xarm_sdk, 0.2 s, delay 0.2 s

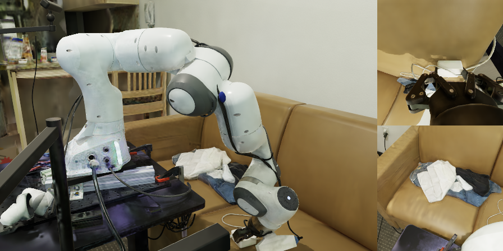R 414 -217 25, 12 57 -81, -98 21 0, 72. Camera -272 -900 752, 51 80 -30, 84 -54 0
arm.set_servo_cartesian([414.0, -216.6, 24.6, -179.9, 35.6, -102.0])
arm.set_gripper_position(690)

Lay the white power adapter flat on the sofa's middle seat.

arm.set_servo_cartesian([414.7, -214.8, 23.5, -180.3, 36.2, -101.8])
arm.set_gripper_position(299)
